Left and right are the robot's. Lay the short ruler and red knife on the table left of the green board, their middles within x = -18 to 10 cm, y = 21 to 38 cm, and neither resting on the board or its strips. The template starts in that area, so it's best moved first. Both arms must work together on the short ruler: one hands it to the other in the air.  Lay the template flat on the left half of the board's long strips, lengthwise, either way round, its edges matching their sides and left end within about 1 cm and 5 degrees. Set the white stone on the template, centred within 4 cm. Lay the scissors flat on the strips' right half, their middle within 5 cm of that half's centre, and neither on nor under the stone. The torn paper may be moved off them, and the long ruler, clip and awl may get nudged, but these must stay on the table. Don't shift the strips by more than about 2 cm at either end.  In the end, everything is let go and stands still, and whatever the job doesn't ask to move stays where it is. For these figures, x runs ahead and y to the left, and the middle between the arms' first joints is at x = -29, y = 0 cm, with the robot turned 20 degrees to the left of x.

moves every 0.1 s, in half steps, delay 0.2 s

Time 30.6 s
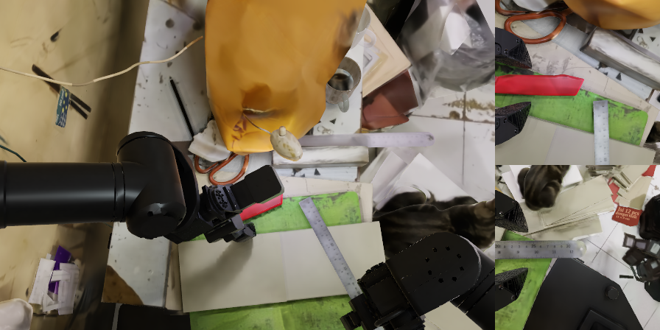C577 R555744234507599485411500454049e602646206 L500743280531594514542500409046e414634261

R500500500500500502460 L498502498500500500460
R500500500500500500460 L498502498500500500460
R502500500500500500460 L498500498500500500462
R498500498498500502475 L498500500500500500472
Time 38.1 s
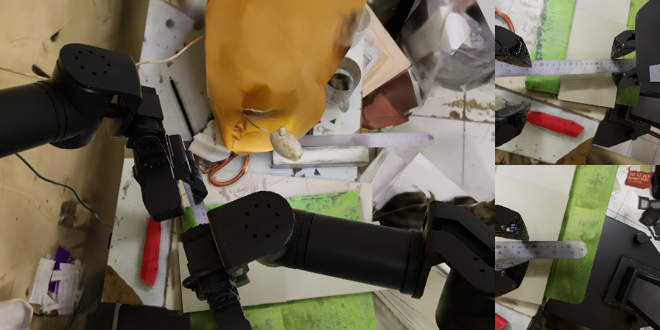C577 R491735245505599485406499465026e565649242 L472728280511593464404500471050e413615265

L526520486498492498500
L521516491
L513514490
L509514493e495520497
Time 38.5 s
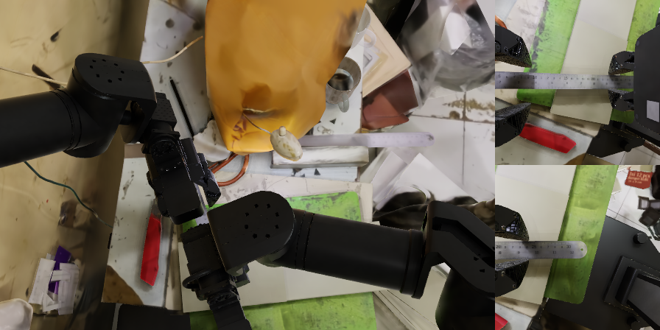C577 R491735245505599485406499465026e565649242 L477731279514592464406500465050e415617265

L505514495e493520497
L505512493
L501512496
L503512495
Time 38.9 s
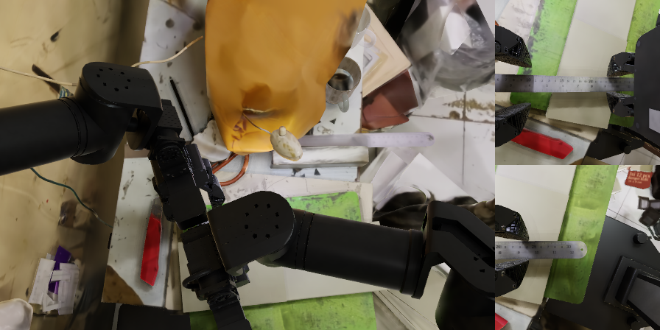C577 R491735245505599485406499465026e565649242 L478733277514592463406500465050e416620265

L502508498
L502504498
Le493508497
hold
